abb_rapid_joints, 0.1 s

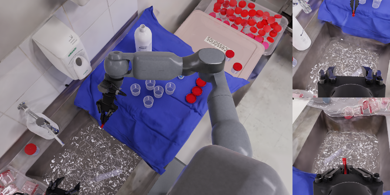R joints 7 39 -42 86 27 -19 -77, 471 -86 401, -14 60 -79, 98 21 -2, 8. L joints -86 -38 135 -117 -79 18 28, 405 171 463, 19 -50 -85, -94 -34 0, 68. Camera 148 26 1498, 21 -28 -94, -80 -60 0
T_ROB_R: MoveAbsJ [6.9,39.1,-42.3,85.9,26.7,-19.3,-76.6], vmax, fine, tool0;
T_ROB_R: g_MoveTo 7.8;
T_ROB_L: MoveAbsJ [-86.3,-38.4,134.8,-116.8,-79.2,18.4,27.8], vmax, fine, tool0;
T_ROB_L: g_MoveTo 67.6;

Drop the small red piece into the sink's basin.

T_ROB_R: MoveAbsJ [0.2,49.5,-44.2,80.3,20.7,-18.4,-69.4], vmax, fine, tool0;
T_ROB_R: g_MoveTo 0.0;
T_ROB_L: g_MoveTo 68.5;
